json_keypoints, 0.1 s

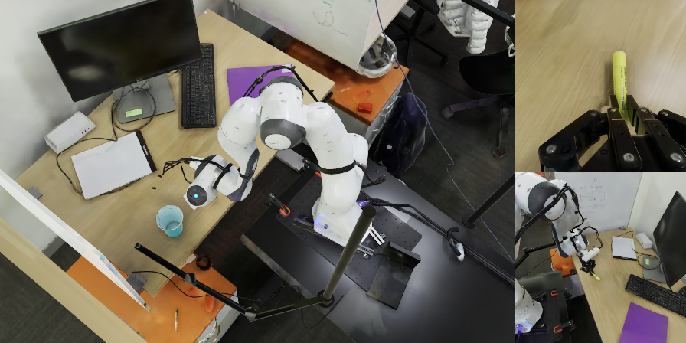R 413 179 25, 29 -49 -82, -86 -52 1, 16. Camera -263 709 1733, 31 -34 -89, -75 -66 0
{"arm": {"points": [378.1, 238.5, 123.5, 428.5, 188.7, 24.9, 397.3, 169.9, 25.2]}}

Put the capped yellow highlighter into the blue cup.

{"arm": {"points": [389.6, 270.6, 191.7, 421.7, 220.2, 87.1, 404.6, 209.1, 89.2]}}
